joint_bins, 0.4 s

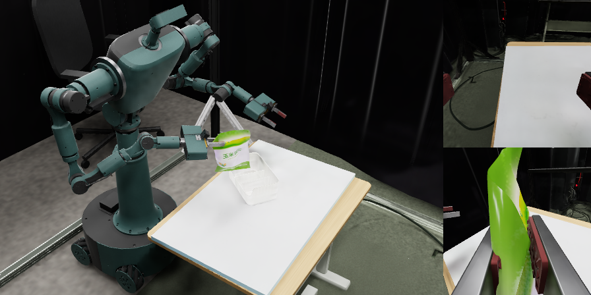R joints 129 -89 32 109 -14 -34 -148, 376 -11 275, 66 73 -15, 71 -68 -17, 12. L joints -78 -93 108 -138 31 30 -19, 400 412 170, 95 -1 -32, -1 -100 1, 86. Camera 1255 -1296 1315, -46 68 -56, 83 56 0

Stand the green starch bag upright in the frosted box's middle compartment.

156 113 108 80 107 143 136 0 128 128 128 128 128 128 128 255
